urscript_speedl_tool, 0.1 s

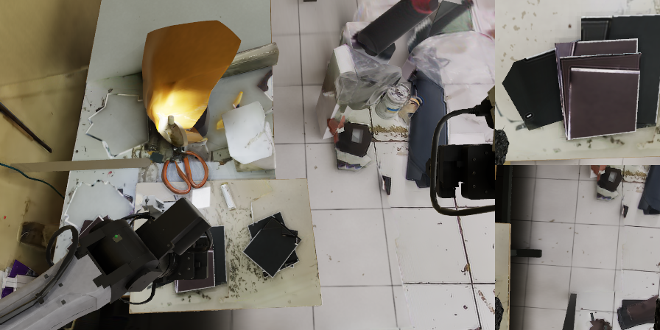R 309 494 211, -5 89 45, 100 2 5, 94. L -133 697 115, 5 98 17, 100 -6 2, 94. Camera 799, 0 92 40, 100 0 0

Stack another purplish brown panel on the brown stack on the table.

speedl(in_tool([0.000, 0.000, 0.000, 0.00, 0.00, 0.00]), a=5) # right
rq_move(0) # right
speedl(in_tool([-0.009, 0.030, -0.008, 0.00, 0.00, -0.03]), a=5) # left
rq_move(1) # left
